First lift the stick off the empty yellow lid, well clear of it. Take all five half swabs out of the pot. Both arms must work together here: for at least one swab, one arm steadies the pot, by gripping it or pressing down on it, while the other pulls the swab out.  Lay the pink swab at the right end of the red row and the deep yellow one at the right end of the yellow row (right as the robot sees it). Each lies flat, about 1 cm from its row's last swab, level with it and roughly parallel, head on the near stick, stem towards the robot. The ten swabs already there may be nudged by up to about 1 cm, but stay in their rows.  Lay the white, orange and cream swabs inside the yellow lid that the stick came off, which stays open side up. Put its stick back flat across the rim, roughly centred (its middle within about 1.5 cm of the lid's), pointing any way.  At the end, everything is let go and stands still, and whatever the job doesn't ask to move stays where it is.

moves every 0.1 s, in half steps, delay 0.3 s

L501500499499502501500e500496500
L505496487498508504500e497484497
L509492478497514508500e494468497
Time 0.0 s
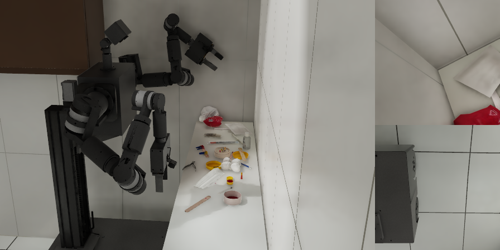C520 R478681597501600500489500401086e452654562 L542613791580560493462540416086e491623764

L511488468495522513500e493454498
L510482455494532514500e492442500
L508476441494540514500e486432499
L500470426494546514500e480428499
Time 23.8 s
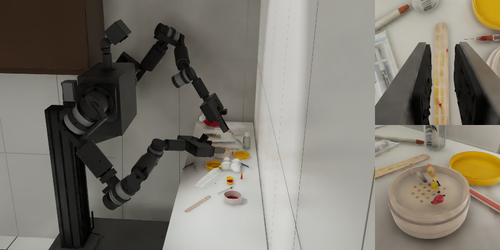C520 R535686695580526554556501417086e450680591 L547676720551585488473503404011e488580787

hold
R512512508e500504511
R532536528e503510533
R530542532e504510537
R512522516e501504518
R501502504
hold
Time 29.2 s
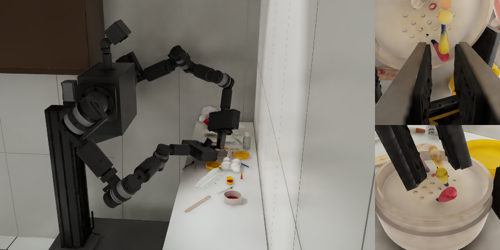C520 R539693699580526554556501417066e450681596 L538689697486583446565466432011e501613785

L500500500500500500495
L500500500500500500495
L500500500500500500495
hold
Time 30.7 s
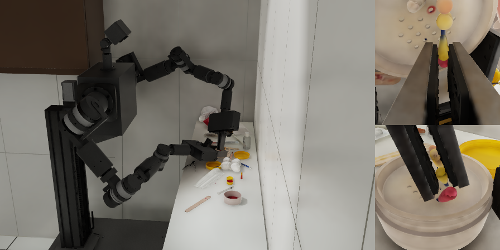C520 R539693699580526554556501417066e450681596 L538690696486583446564466432004e501613785

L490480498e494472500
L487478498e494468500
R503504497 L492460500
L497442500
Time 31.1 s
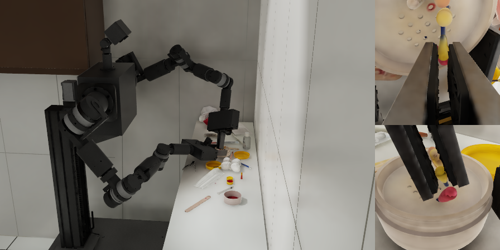C520 R539692700580525555556501417066e450681596 L537688697487583446565466432004e501610786

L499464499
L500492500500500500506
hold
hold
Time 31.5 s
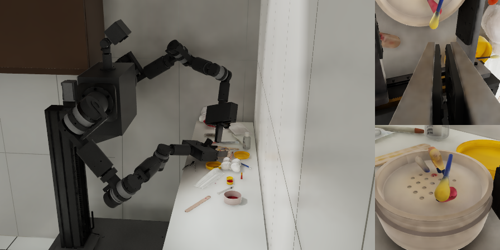C520 R540693699580526554556501417066e450681596 L535679696486583446564466431001e500604786

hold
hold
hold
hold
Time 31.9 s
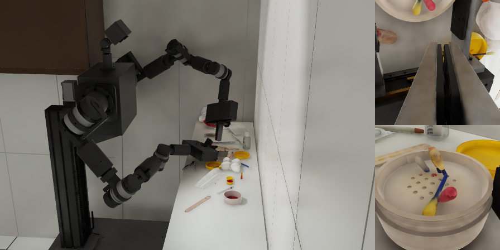C520 R540693699580526554556501417066e450681596 L535678696486583446564466431000e500604787

L500500500492540474514
L500500500488578449510
L501500501486584444500
L501500501486586444500
L500502500486586444500e499500499
L500500500486586444500e497494497
L500500500486586444500
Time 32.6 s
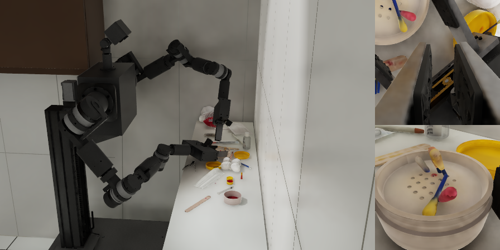C520 R540693699580526554556501417066e450681596 L535678696486583446503446416011e500606788

L500500500486586444500
L503492503491546470500
L508484506497506494500e492476494
L506490503e490476490
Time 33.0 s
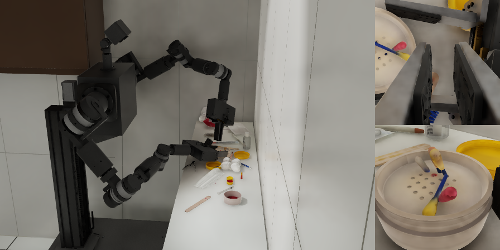C520 R540693699580526554556501417066e450681596 L535678696486583446430453447011e501606788

L503496500
hold
hold
L501502501500504497500e500502497
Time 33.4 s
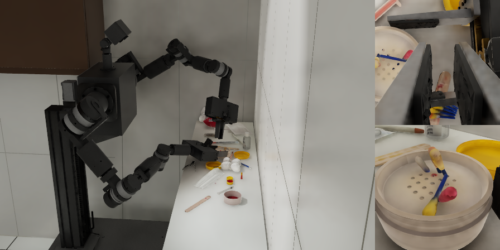C520 R540693699580526554556501417066e450681596 L536676697487583446421458456011e500604788

L503506503502510490500e499498499
L507510504501520480500e499492501
L511512506500530470500e497486506
L514514506501536463500e496482507
L515514508504542458500e496480507
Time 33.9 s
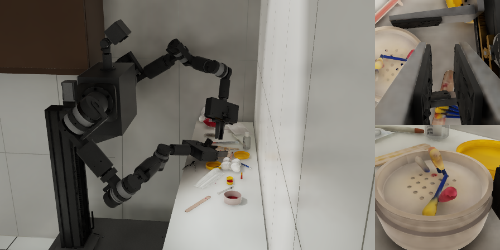C520 R540693699580526554556501417066e450681596 L537677697488584447416462460011e500604788

L514514509504546455500e494476508
L512512510504550455500e493474510
L511510512506552454500e493476510
L508510509506550456500e493476510
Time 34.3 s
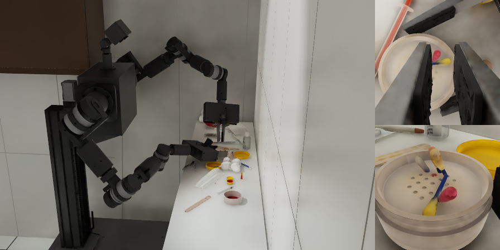C520 R540693699580526554556501417066e450681596 L539681699499587451400494492011e499600789

L503508509507548461500e493478507
L503506509506544465500e493482507
L503504506505538470500e494484505
L501502504505528479500e496488504
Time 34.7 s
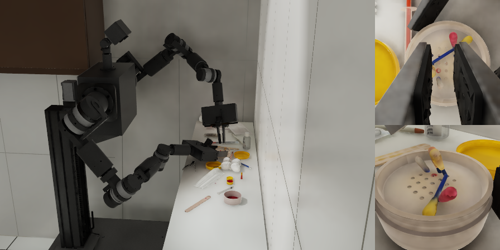C520 R540693699580526554556501417066e450681596 L541684701508588453406523526011e497595791

L500500503502516487500e497494503
L500500500500506494500e500496503
hold
hold
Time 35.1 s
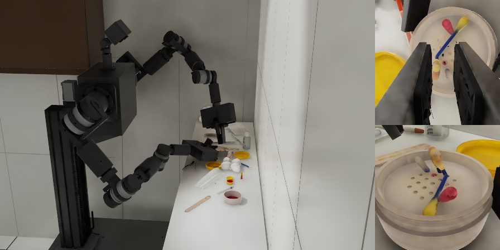C520 R540693699580526554556501417066e450681596 L541685702513587453421538549011e496593792

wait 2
L503508497e504510496
L509524489e508522488
L509528486e508524482
L503514494e503512492
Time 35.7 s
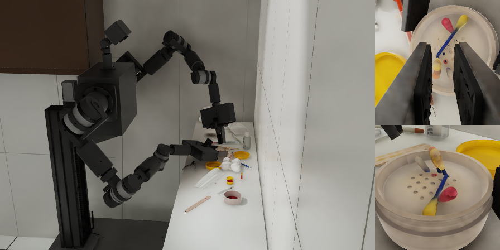C520 R540693699580526554556501417066e450681596 L541685702514587453423540550011e496593792

hold
hold
hold
hold
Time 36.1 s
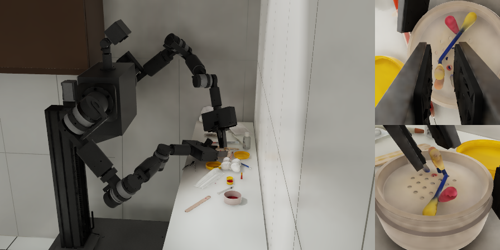C520 R540693699580526554556501417066e450681596 L542688700514587453423540550011e497596790

L500504497
L503508494
L503510494
L502510496
L501504499
hold
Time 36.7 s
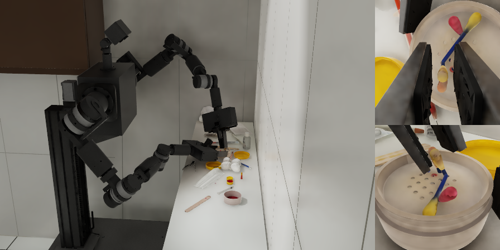C520 R540693699580526554556501417066e450681596 L543689700514587453423540550011e498596789

L500500500500500500495
L500500500500500500495
L500500500500500500495
hold
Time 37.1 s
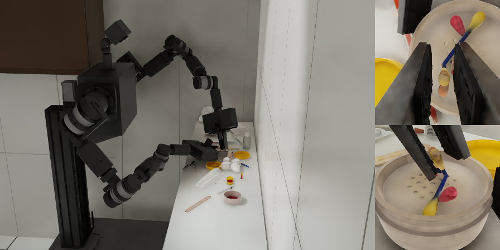C520 R540693699580526554556501417066e450681596 L543690699514587453423540550008e498597789

hold
L500500500500500500506
hold
hold
hold
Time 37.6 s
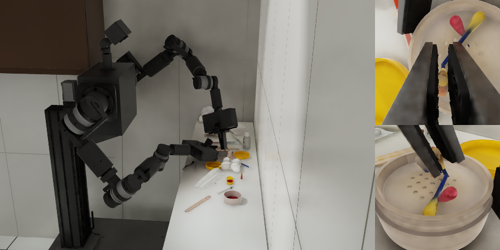C520 R540693699580526554556501417066e450681596 L543690699514587453423540550004e498597789

L500496503
L498492504
L498486507
L497482511
L498472513
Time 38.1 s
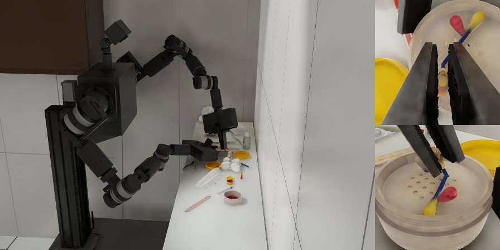C520 R540693699580526554556501417066e450681596 L543690699514587453423540550004e498597789

L500466511
L500446506
L499430501
L500458500
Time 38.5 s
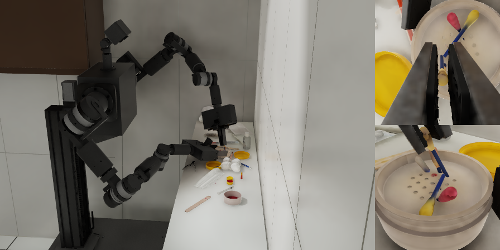C520 R540692699580526554556501417066e450681596 L543685702514587453423540550004e497594791

L500490500
L500500500
hold
hold
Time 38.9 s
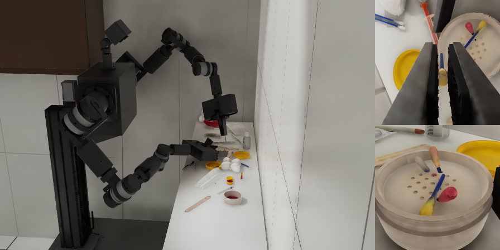C520 R540692699580526554556501417066e450681596 L543675702515587452424541550004e495590793

L507504496498494504500e504510496
L528512483494476511500e512530483
L545522469489458521500e518552470
L555534465486448526500e520568463
L553542469486444526500e517572462
L543538479489452524500e510562469
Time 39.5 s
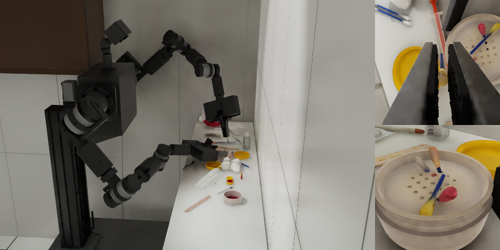C520 R540693699580526554556501417066e450681596 L547676700515586451415537538004e497594791

L526526490494472514500e505540479
L507512496497490506500e502516493
L501504499
hold
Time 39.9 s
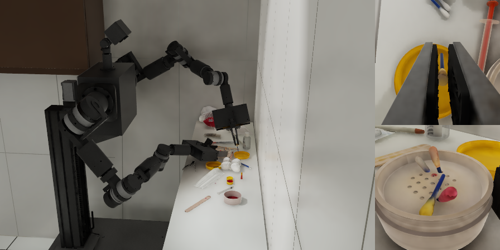C520 R540693699580526554556501417066e450681596 L557684694518585450402521500004e500607784

hold
hold
L501512501
L504522502
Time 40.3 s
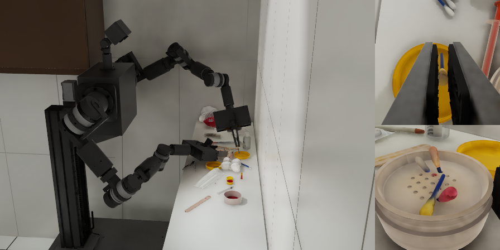C520 R540693699580526554556501417066e450681596 L558685694518585450402520499004e500608783

L503518503
L501514501
L500516500
L500512503
L500508503
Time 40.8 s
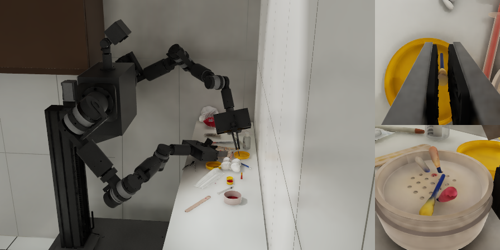C520 R540693699580526554556501417066e450681596 L558688694518585450402520498004e500610783

L501506507e499492501
L502506511e498490504
L502506511
L500510511
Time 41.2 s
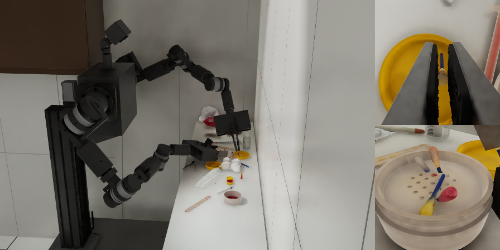C520 R540693699580526554556501417066e450681596 L558690695518584450402520498004e500611784

L501512510
L501512510
L500506506
hold
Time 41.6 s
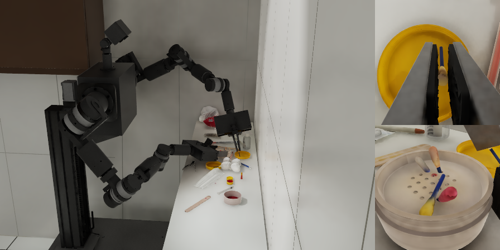C520 R540693699580526554556501417066e450681596 L559691697519584449402521498004e501610785

L499502501500500500514
L500502500500500500506
hold
hold
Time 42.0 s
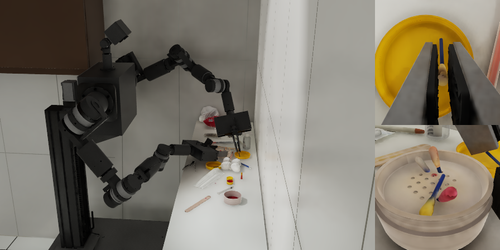C520 R540693699580526554556501417066e450681596 L558693698518584450402520498013e501610786

hold
hold
hold
L500486500
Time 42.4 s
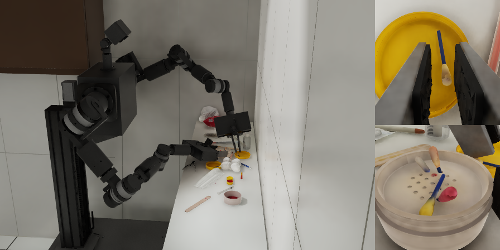C520 R540693699580526554556501417066e450681596 L559693698518584450402520498011e501610786

L500472500
L487440501
L477410502
L489440500
L500484500
hold
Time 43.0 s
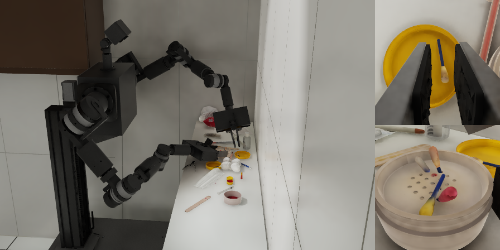C520 R540693699580526554556501417066e450681596 L557684698518585450402520499011e500605787

hold
L496502501503498503500e500502494
L486508502508494509500e499510482
L474514508515490516500e500520470
L466516513520486522500e499526463
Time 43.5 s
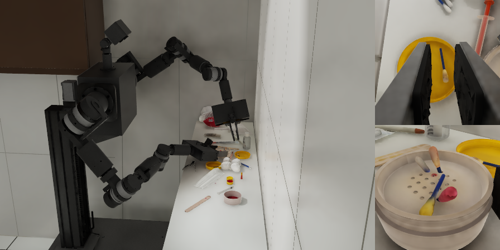C520 R540693699580526554556501417066e450681596 L556679698518585451402520498011e499601787

L463516516520484522500e497528462
L465512516518484519500e497524470
L477508513512490513500e498516480
L491504505504496504500e499506493
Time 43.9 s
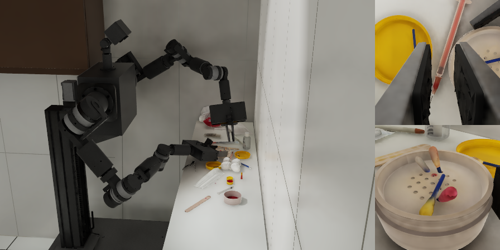C520 R540693699580526554556501417066e450681596 L550682700510592462401508491011e499604782

hold
hold
hold
hold
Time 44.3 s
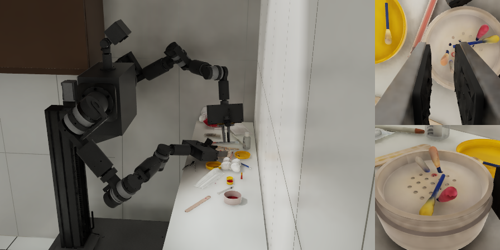C520 R540693699580526554556501417066e450681596 L546683702505595469401501485011e498608778

L501510499e500508497
L502526496e502518493
L502530496e500520492
L500516497e499510493
hold
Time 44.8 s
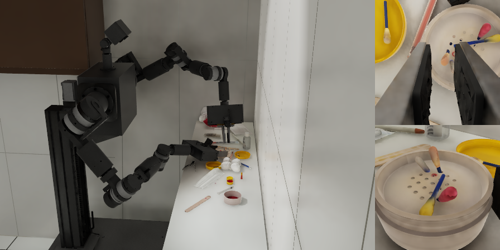C520 R540693699580526554556501417066e450681596 L546685702505595469401501485011e498608778

hold
hold
hold
L500504497
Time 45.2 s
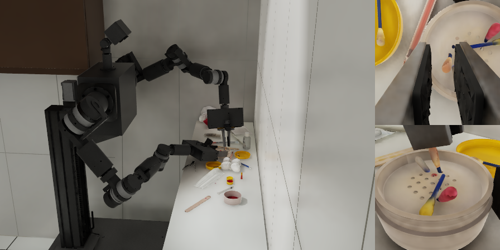C520 R540693699580526554556501417066e450681596 L546688702505595469401501485011e499611777

L499510496
L497512494
L497510494e493492487
L497506497e493488490
hold
L500500500500500500495
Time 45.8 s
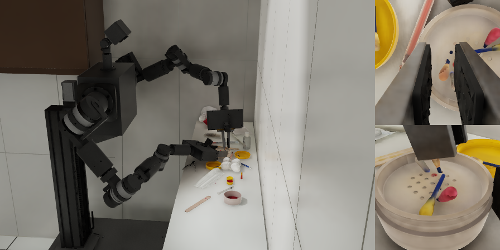C520 R540693699580526554556501417066e450681596 L546690701505595469401500485011e498611777

L500500500500500500495
L500500500500502500495
L500500500500502500495
hold
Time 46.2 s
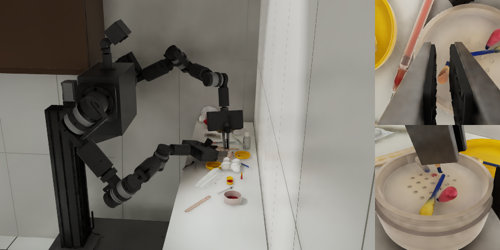C520 R540693699580526554556501417066e450681596 L546690701505595469401500484005e498610776

hold
L500500500500500500506
hold
hold
hold
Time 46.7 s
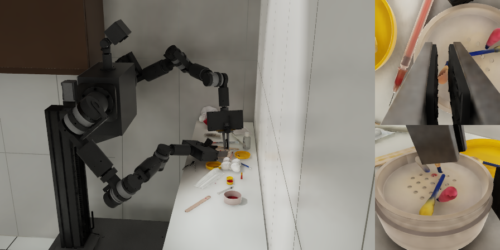C520 R540693699580526554556501417066e450681596 L546690701505595469401501485005e498610776

hold
L501496504
L503492506
L503486509
L501482510
L502472511
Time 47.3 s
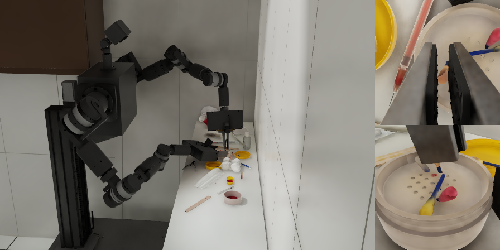C520 R540693699580526554556501417066e450681596 L546690701505595469401501485005e498610776

L504466510
L503448506e489466494
L501430501e484462485
L503456500
